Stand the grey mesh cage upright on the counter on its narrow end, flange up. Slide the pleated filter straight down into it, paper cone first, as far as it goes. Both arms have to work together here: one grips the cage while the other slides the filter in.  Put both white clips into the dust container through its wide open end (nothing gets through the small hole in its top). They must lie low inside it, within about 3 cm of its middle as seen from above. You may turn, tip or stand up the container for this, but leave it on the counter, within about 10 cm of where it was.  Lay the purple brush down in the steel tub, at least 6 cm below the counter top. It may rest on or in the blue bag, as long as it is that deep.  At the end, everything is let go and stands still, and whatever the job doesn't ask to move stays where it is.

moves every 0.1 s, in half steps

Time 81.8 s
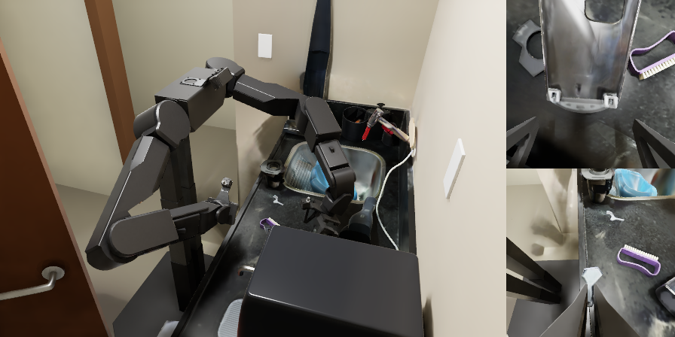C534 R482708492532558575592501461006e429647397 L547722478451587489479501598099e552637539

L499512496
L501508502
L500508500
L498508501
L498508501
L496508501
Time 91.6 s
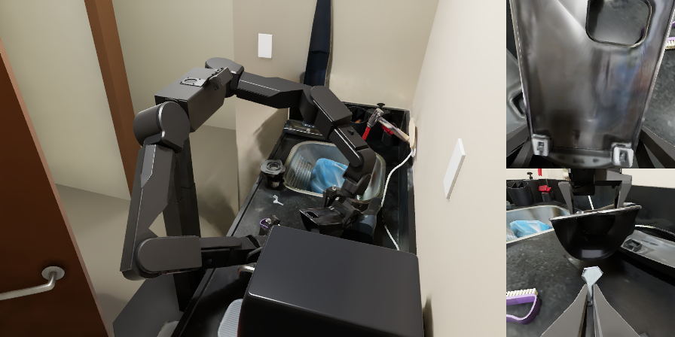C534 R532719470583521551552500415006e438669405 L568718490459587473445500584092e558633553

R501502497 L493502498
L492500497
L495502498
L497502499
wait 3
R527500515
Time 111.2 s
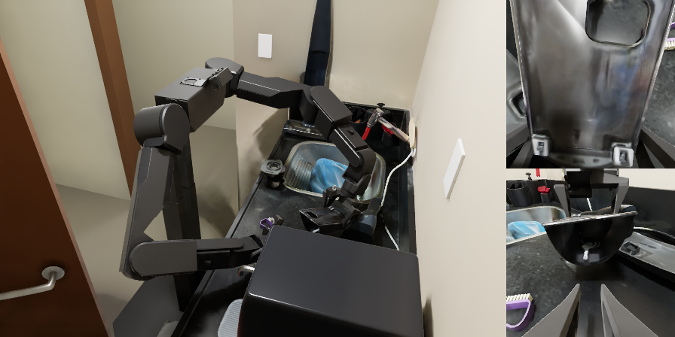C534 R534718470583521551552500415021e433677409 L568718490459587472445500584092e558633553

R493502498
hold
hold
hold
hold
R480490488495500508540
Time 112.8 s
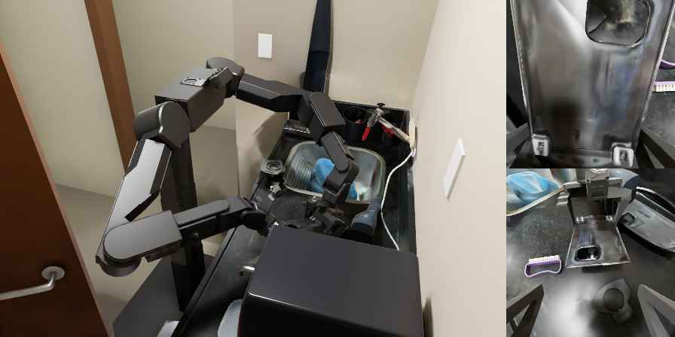C534 R519696464564565541553502415099e426653399 L550723482462587470440501580092e557640555

R506470500496498495500 L469548497
R504496500 L492542501
R506496500 L493528494
R506494500 L499522496
R506494500 L499524498
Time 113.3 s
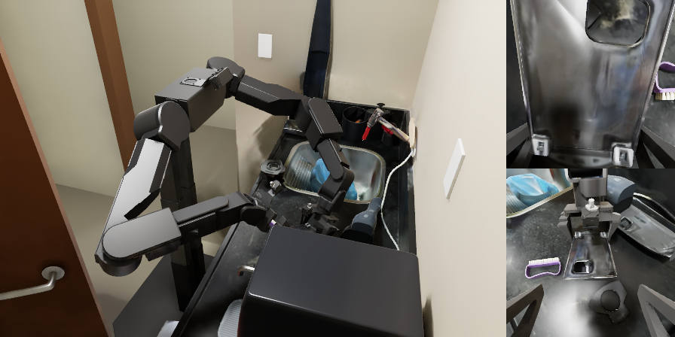C534 R520694463564565541553501415099e426652398 L548730482460586470441501580092e556645554

R504496500 L497518499
L497510497
L497506497500500500514
L497506497500500500509
L497506497500500500507
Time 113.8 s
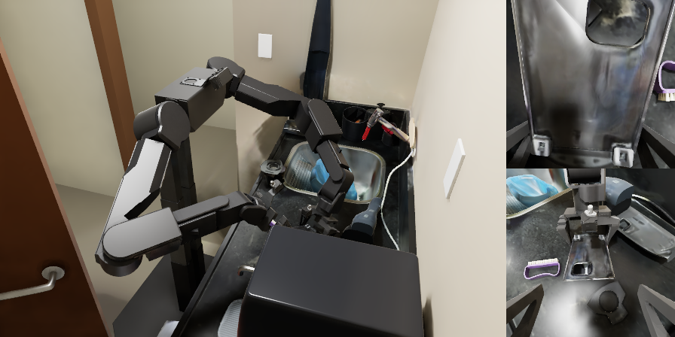C534 R520693463565565540553500415099e426652398 L548731481460586469440501580099e556646554

L497506499
L498504501
hold
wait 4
L501486502
L501470502
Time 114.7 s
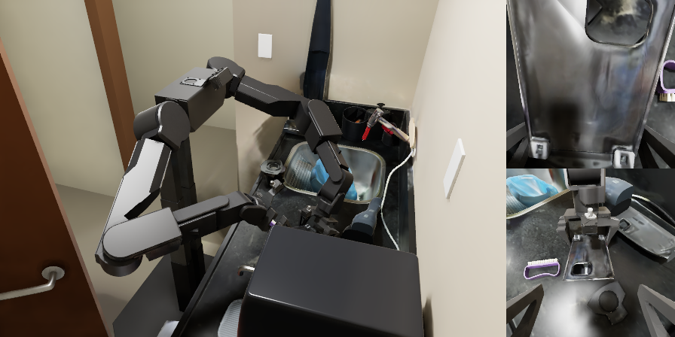C534 R520693463565565540553500415099e426652398 L547732481460587470440500580099e556646554

L499452498
L504444500
L510428498497488497492
L505420496497476497492
L494420502499472498485
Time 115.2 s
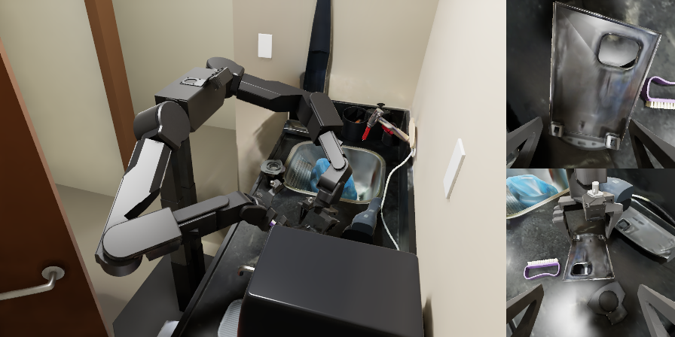C534 R520693463565565540553500415099e426652398 L547720481465587466429499570089e558641560

L483418500498468501485e514480565
L476418499497472497489e511484562
L466416496496470501500
L464430501497470499500
L464432501495470498500
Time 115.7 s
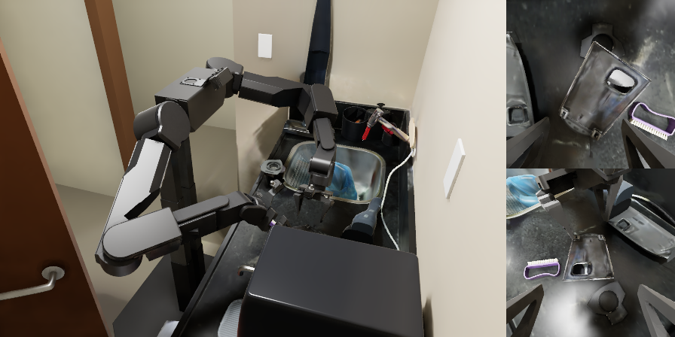C534 R520693463565565540553500415099e426652398 L545706479482589458408500540075e561638572

L459450511498470501500
L456466515498470501500
L450484521497470503500
L446500527500470504500
L443516535501470504500e491558521
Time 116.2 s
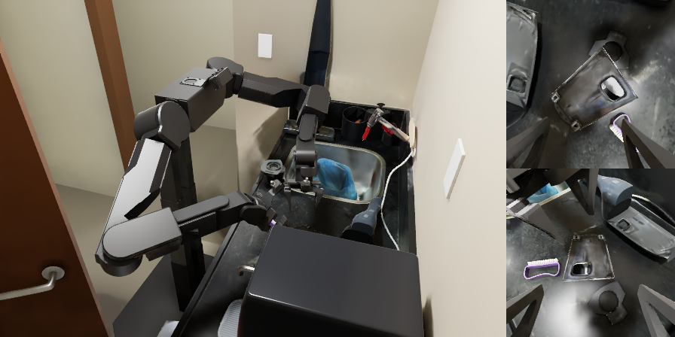C534 R520693463565565540553500415099e426652398 L539702482497589455400501509075e560641577

L444518532499472503500e488562513
L439528536498470507500
L446532538501468502500
L441538537501470504500
L434544536502472506500
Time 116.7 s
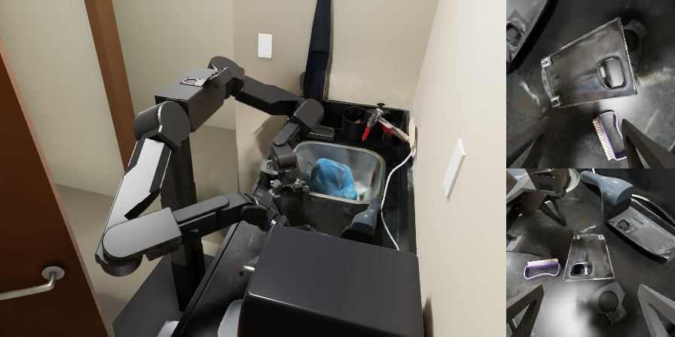C534 R520693463565565540553500415099e426652398 L531711491517589458405503469075e556658577

L433542532500472506500
L436540529500474506500
L451524519502486506500
L460520513501490504500
L475516514498484501500e479538489
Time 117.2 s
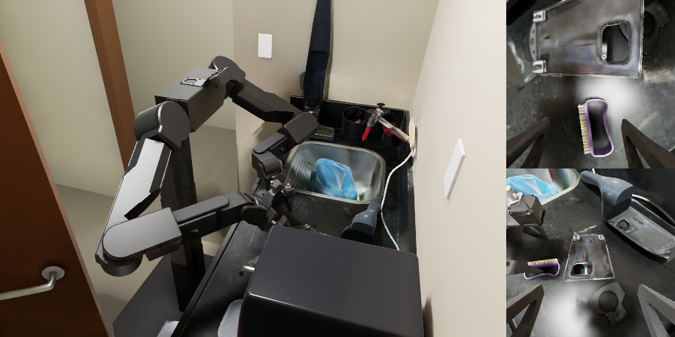C534 R520693463565565540553500415099e426652398 L524719496525589462414502449075e551668572

L463524516500486506500e476544492
L465524515503488507500
L479514506501492502500
L489510500498494501500
L486514503501494502500e482530503
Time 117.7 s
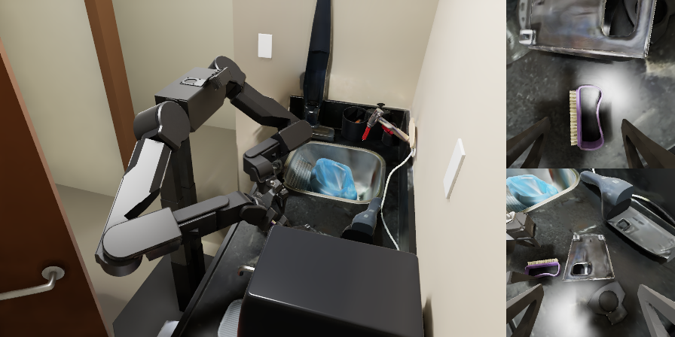C534 R520693463565565540553500415099e426652398 L518724499527590465421501439075e546676570

L493514503501492502500e480530503
L491520504502490506500
L499512503500490500500
L499504496
L499502496
